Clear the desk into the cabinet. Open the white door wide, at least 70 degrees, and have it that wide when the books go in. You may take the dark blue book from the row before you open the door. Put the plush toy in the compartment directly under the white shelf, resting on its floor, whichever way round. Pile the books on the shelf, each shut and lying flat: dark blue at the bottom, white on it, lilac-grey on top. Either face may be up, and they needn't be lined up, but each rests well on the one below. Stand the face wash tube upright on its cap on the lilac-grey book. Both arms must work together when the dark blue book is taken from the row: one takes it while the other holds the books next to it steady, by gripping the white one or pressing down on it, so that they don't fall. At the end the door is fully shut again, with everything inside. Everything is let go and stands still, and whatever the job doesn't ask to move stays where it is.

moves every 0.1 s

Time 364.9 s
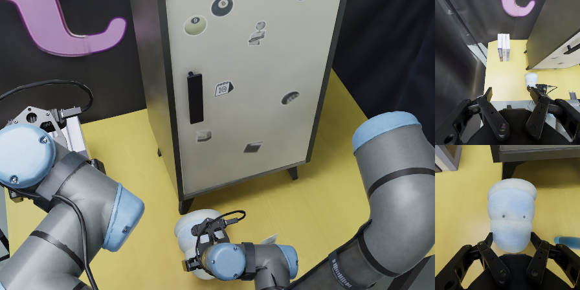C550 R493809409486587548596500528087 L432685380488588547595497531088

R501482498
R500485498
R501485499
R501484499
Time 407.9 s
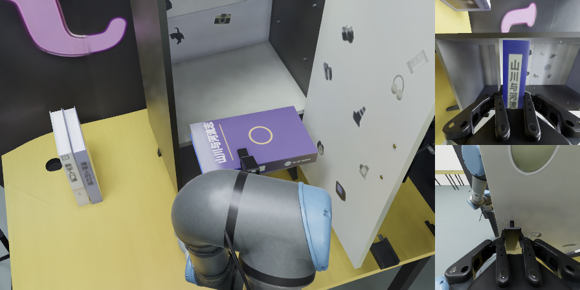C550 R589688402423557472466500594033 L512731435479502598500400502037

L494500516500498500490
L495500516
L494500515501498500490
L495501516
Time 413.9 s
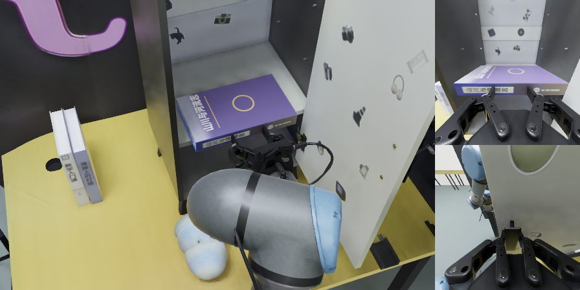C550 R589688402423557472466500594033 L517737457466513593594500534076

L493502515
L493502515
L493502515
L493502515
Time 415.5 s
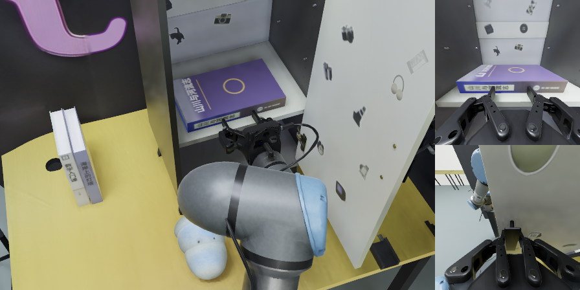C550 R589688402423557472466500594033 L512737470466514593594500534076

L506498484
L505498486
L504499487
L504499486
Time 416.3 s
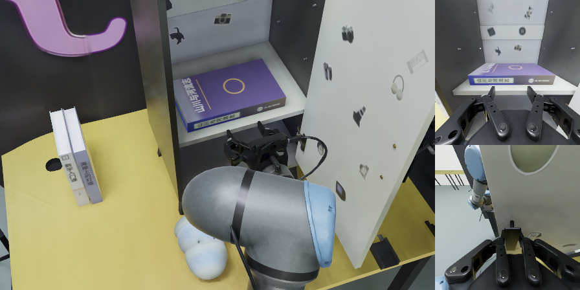C550 R589688402423557472466500594033 L514736461466514593594500534076

L502499493
L502495492
L502490490
L503487488
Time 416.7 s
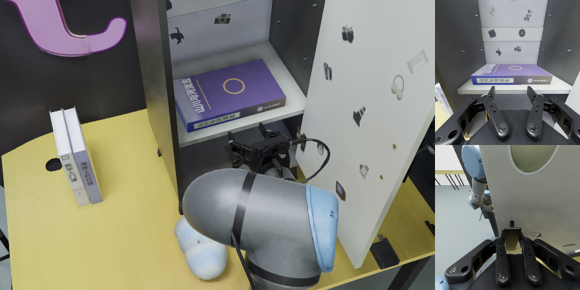C550 R589688402423557472466500594033 L515734458466514593594500534076

L503488489
L503489490
L502493493
L501497497
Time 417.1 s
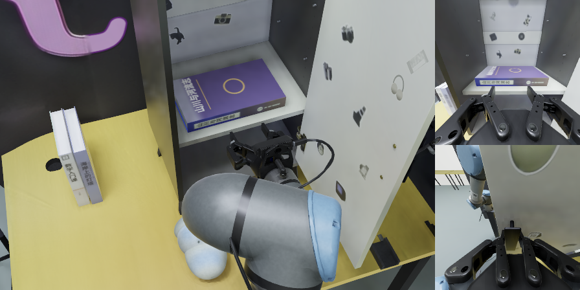C550 R589688402423557472466500594033 L516731454466514593594500534076

hold
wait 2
L497511496499500500500
L489539486496501499500
L478577469491501498500
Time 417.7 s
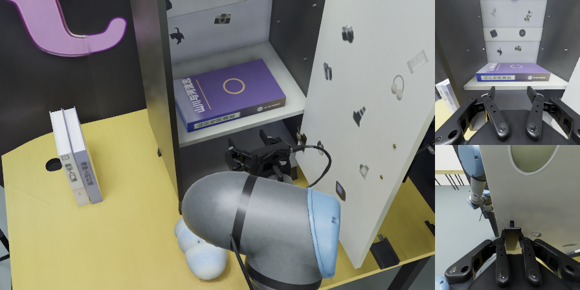C550 R589688402423557472466500594033 L514739451467516593594500534076

L468605450487501497500
L464614430484501495500
L464607416483501494500
L469589409483500493500
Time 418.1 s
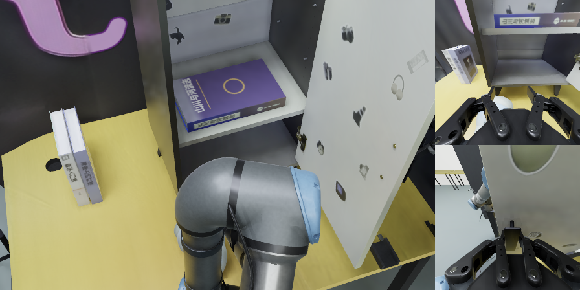C550 R589688402423557472466500594033 L501777426470536588595502532076

L476565414485500493500
L484542429488499494500
L491523454492499496500
L496510480496499498500
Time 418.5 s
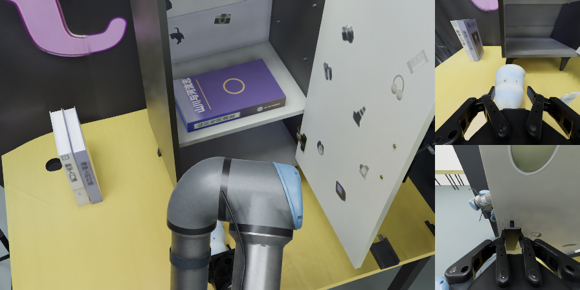C550 R589688402423557472466500594033 L495791404471549582595500533076

L498503495
hold
hold
hold
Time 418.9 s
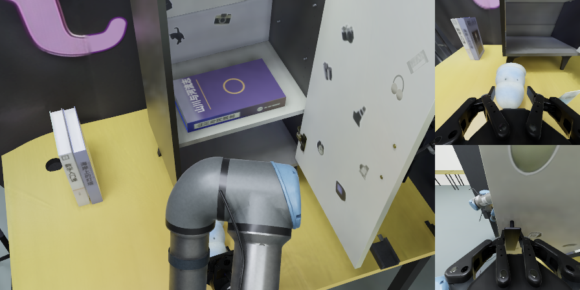C550 R589688402423557472466500594033 L495792403472550582594500533076

L498506502500501500512
L497511505500502500512
L496515507500503500512
L496515507
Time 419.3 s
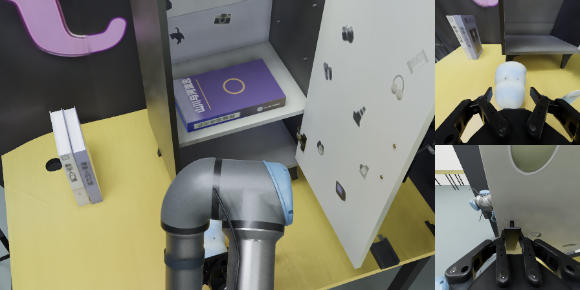C550 R589688402423557472466500594033 L494796405474550582595500531088

L496514505500502500500
L497514505
L497514505
L498516506
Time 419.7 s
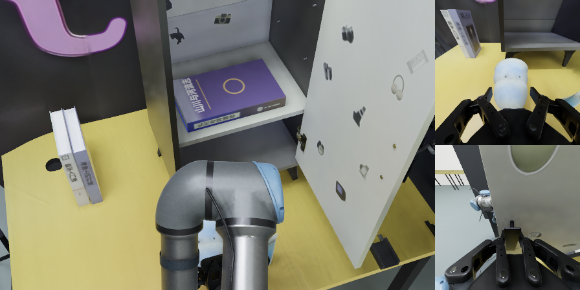C550 R589688402423557472466500594033 L493801407475550583596499529088

L498516506500501501500
L498515505
L498514505
L498515505
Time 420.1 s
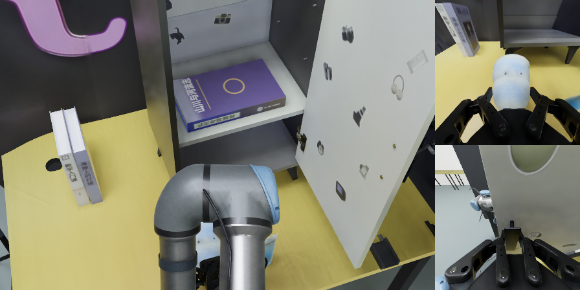C550 R589688402423557472466500594033 L492806409475550583596500529088

L499516505
L498517505
L499514504
L499512504
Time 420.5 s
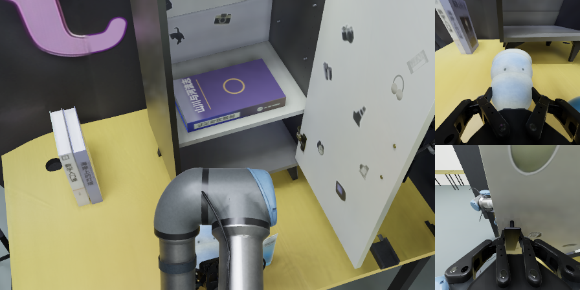C550 R589688402423557472466500594033 L491811410475550583596500529088

L499509503
L499507502500500500460
L499505501499500500460
L500503500500500500460
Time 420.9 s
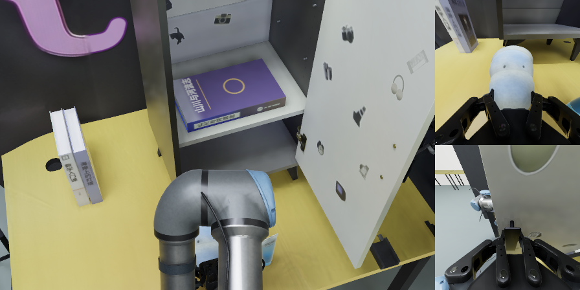C550 R589688402423557472466500594033 L491813411475550583596500529069

L500502500500500500460
L500501500500500500460
L500500500500500500460
L500500500500500500460
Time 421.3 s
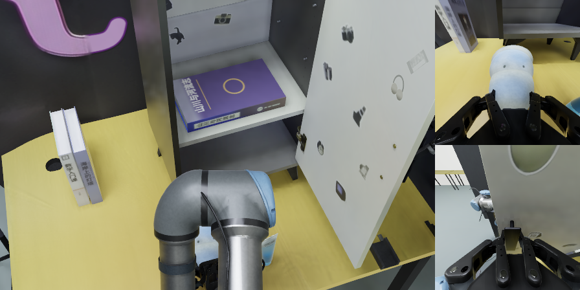C550 R589688402423557472466500594033 L491813411475550583596500529066

hold
L500494500
L500489500
L500483500
L500483500
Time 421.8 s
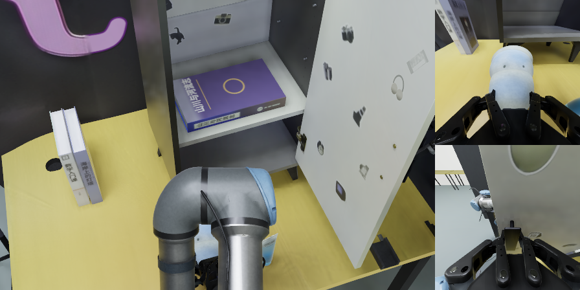C550 R589688402423557472466500594033 L491810411475550583596500529066

L501486499
L501486500
L501485500
L501482500
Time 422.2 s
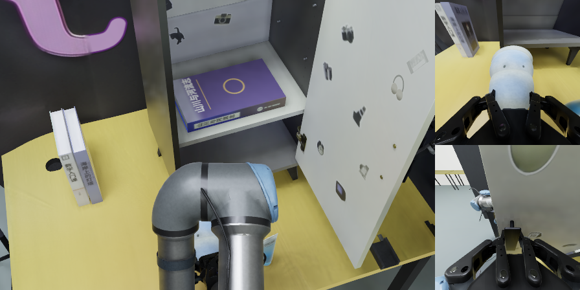C550 R589688402423557472466500594033 L491804411475550583596500529066

L501483500
L501486500
L502486501
L503485501501501500490
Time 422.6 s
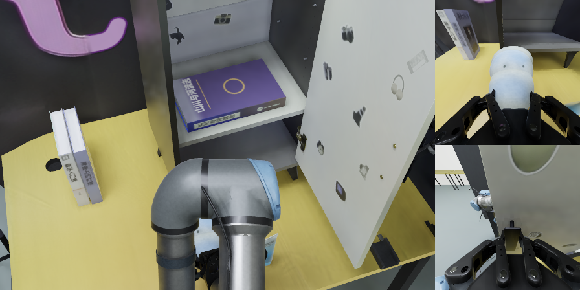C550 R589688402423557472466500594033 L492799411475550583596500529066

L503483501
L503483501502501501490
L502486501
L503486501502501501490
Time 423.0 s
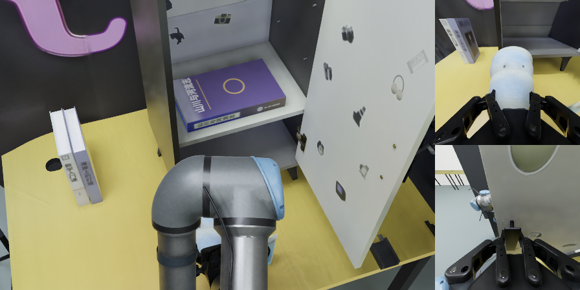C550 R589688402423557472466500594033 L493794411476548584596500528066

L503486502
L504483502502501501490
L504483503503501501490
L504486501
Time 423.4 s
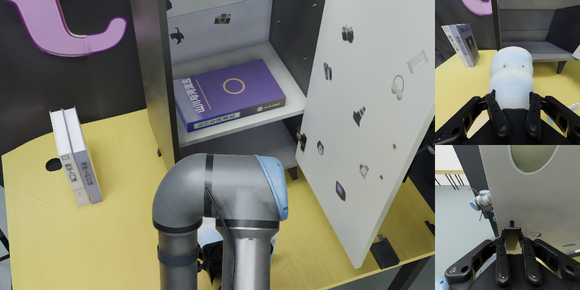C550 R589688402423557472466500594033 L494789412476546586596500527066

L504486502
L504485502502501500490
L504483503
L504483502503501501490
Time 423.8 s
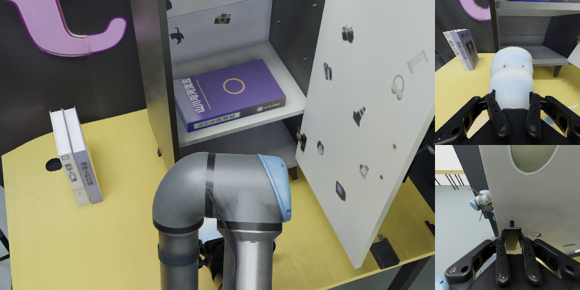C550 R589688402423557472466500594033 L495784413477544587597500526066

L504486502
L502492501
L501497500
hold
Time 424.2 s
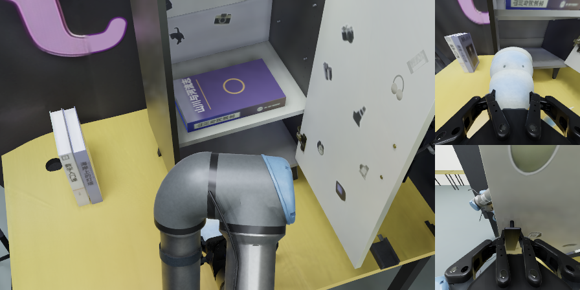C550 R589688402423557472466500594033 L496781413477542588597500525066

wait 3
L505498504
L509497508501501500490
L513495512502502500490
L512495511
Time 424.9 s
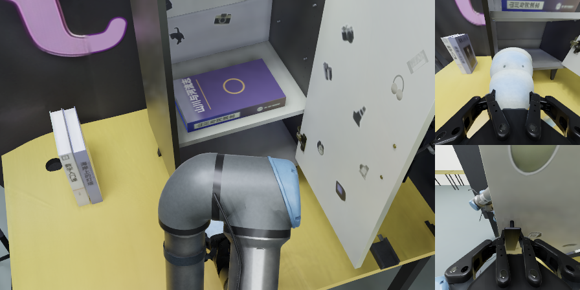C550 R589688402423557472466500594033 L499780415478542588597500524066

L512495510501502500490
L511495510501502500490
L511495512
L512495513502502501490
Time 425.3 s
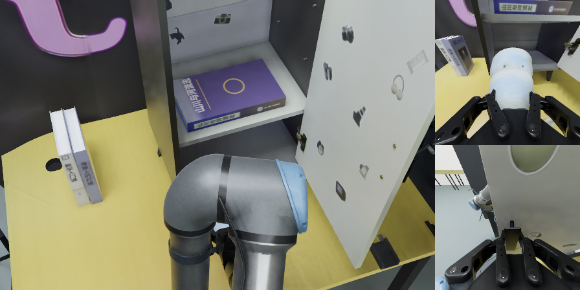C550 R589688402423557472466500594033 L503779419480541589598500522066

L512495513
L511496511501502501490
L509497512501502500490
L506496514
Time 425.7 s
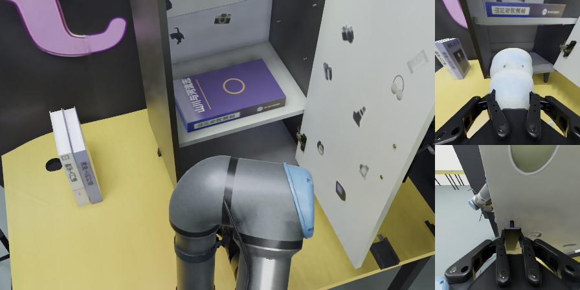C550 R589688402423557472466500594033 L507778423482539590598500520066

L506496516501502500490
L505497516
L505496515501502500490
L503497516
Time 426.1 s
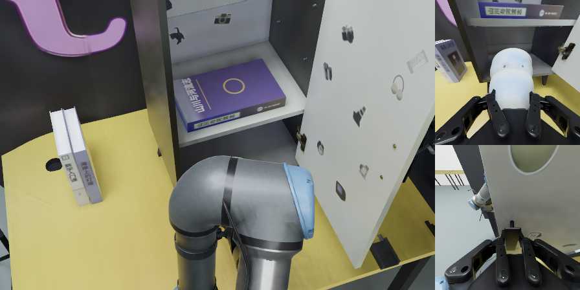C550 R589688402423557472466500594033 L509777429483539591598500518066

L502498516
L501498517501501501490
L500497517
L500498516
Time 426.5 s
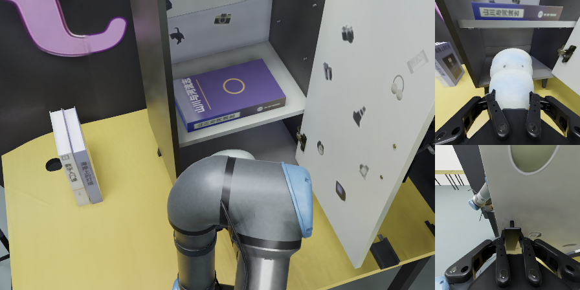C550 R589688402423557472466500594033 L509776434484537591599500517066

L499500516
L498499516501501500490
L498498517
L498498517
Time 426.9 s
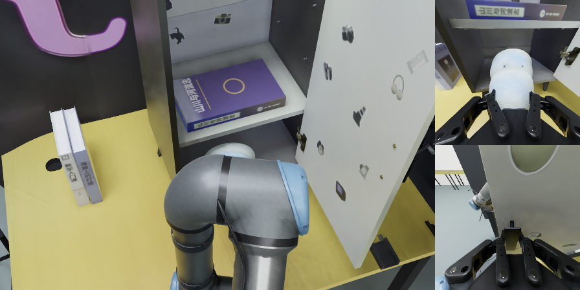C550 R589688402423557472466500594033 L509776440485537592599500516065

L498499516
L497499516
L497499516
L496499517501501500490
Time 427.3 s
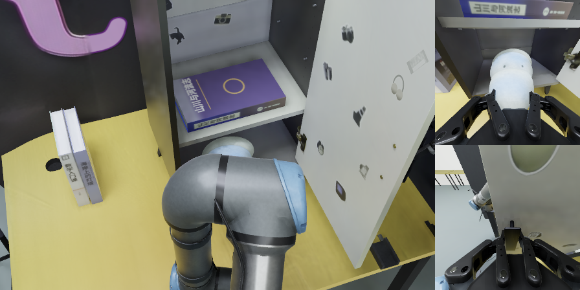C550 R589688402423557472466500594033 L508776446485537592599500516065

L496499517
L496500516
L497500516
L496500516
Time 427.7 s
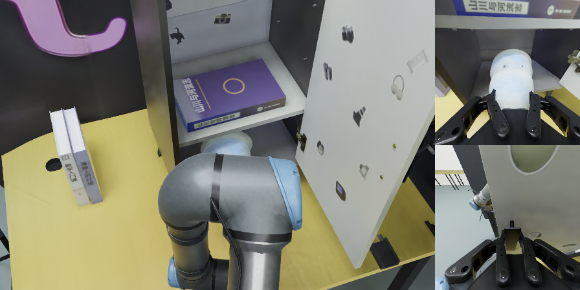C550 R589688402423557472466500594033 L507776451486536592599500515065

L496501516
L496501516
L496501515501500500490
L496500516
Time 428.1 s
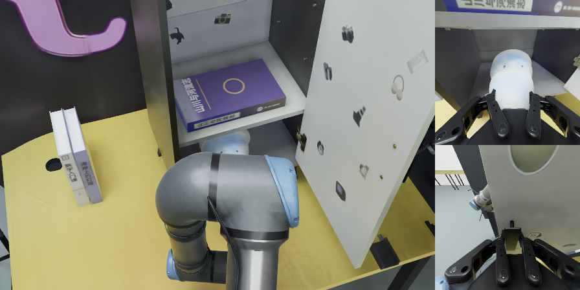C550 R589688402423557472466500594033 L506776457486536592599500515065

L496501516
L496500517
L496501516500501500490
L496501515
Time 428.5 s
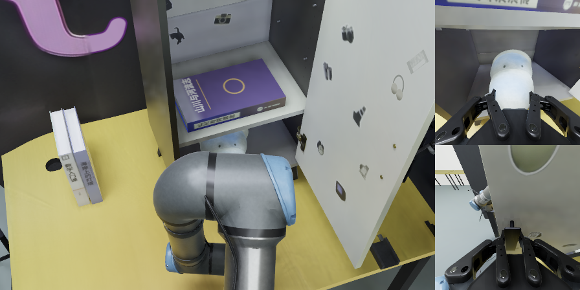C550 R589688402423557472466500594033 L505776463486535593599500515065

L496502515
L496501516
L496501517
L496501517501500501490
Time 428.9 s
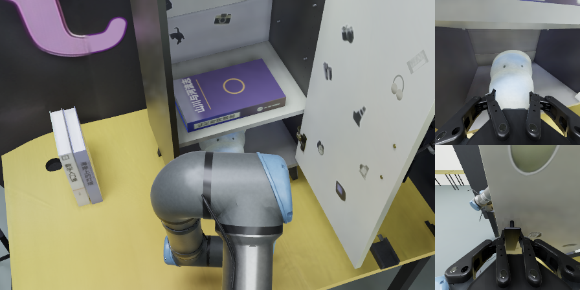C550 R589688402423557472466500594033 L504776468487535593599500514065

L496502515
L496504515
L495504515
L495506516
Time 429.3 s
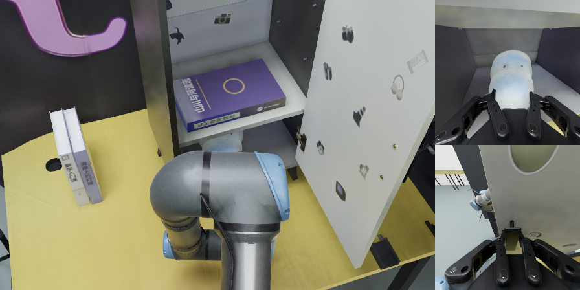C550 R589688402423557472466500594033 L503778474487534593599500514065

L495506515
L496506514
L497504510
L498503507
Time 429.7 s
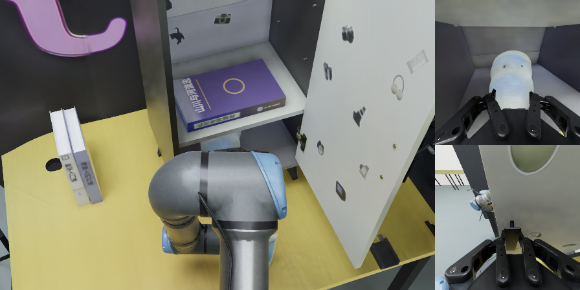C550 R589688402423557472466500594033 L502779478487534593599500514065

L499503504
L499503504
L499502502500501500522
L499502501500501500522
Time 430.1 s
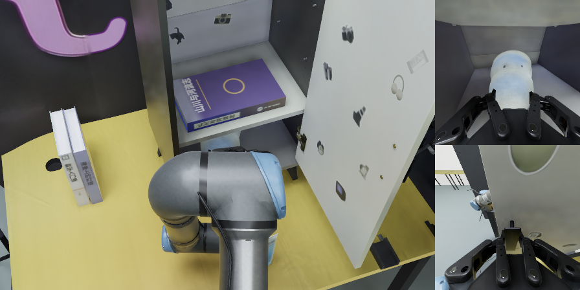C550 R589688402423557472466500594033 L501780479487534593599500514067

L499501500500501500522
L500501500499500500519
L500500500499500500505
hold
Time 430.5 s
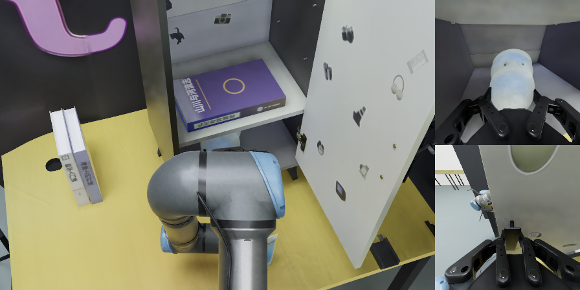C550 R589688402423557472466500594033 L501780479487535593599500513087

L502497494
L503495489
L505494485
L504494485
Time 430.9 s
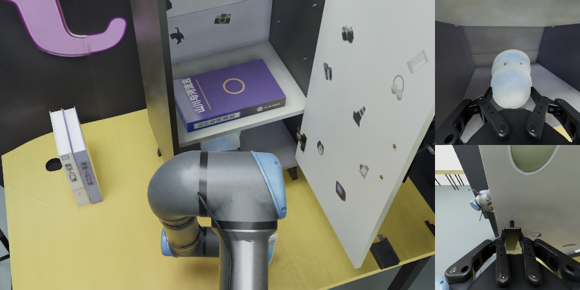C550 R589688402423557472466500594033 L502779475487535593599500513087

L504495486
L504495486
L504495486
L504495485
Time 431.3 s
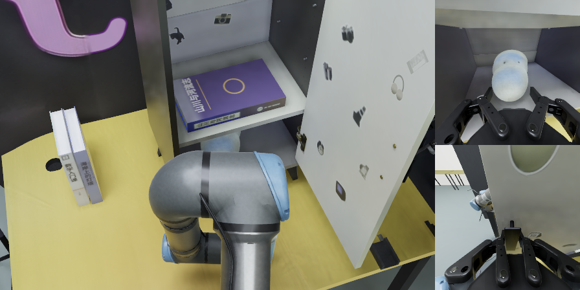C550 R589688402423557472466500594033 L503777470487535593599500513087

L504494485
L504495486
L504495486
L504497485
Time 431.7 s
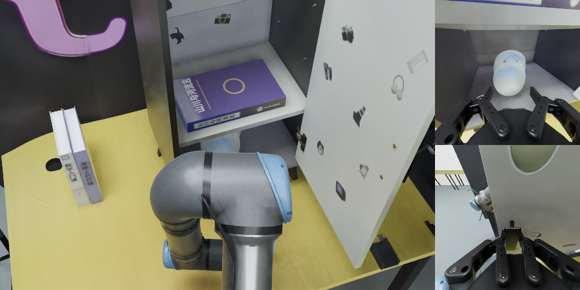C550 R589688402423557472466500594033 L504776465487535593599500513087

L504496484
L504497484
L503496486
L503497486
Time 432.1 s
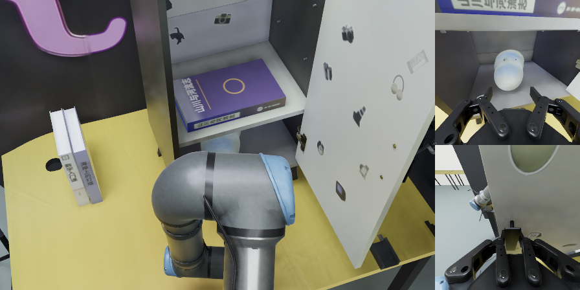C550 R589688402423557472466500594033 L505775459487535593599500513087

L502498487
L503498487
L503498488
L503498488
